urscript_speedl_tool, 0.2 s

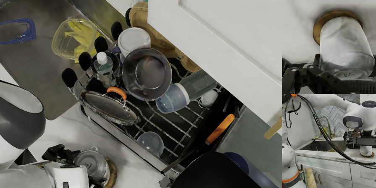R -115 712 176, 33 86 38, -72 -4 70, 86. Camera 780, 0 89 46, 100 0 0

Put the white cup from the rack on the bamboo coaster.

speedl(in_tool([-0.001, -0.001, -0.001, 0.01, -0.01, -0.01]), a=5)
rq_move(0)
